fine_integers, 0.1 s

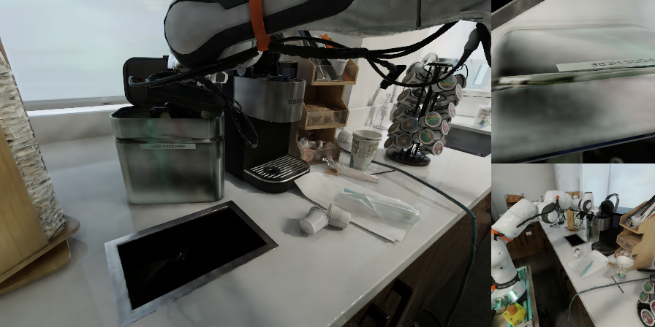R 795 305 131, 22 14 -97, 47 85 23, 38. Camera 267 487 351, 73 -54 -43, -58 -81 4
79505,30509,13052,7551,28482,2822,3847

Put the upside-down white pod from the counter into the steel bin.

80640,30292,13727,7739,27957,2750,4667
